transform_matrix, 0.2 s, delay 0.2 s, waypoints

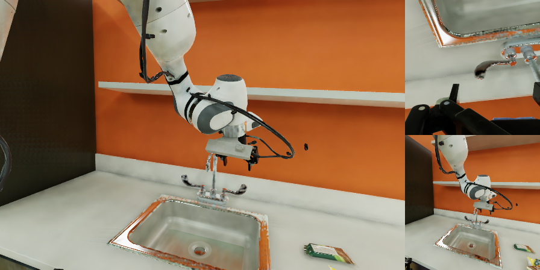R 619 -293 219, 50 -8 -86, 16 99 0, 87. Camera -94 -351 441, 95 27 -16, 28 -96 6
matrix: -0.850 0.161 0.502 0.619 0.139 0.987 -0.080 -0.293 -0.509 0.002 -0.861 0.219; gripper: 0.087

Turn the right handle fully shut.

done
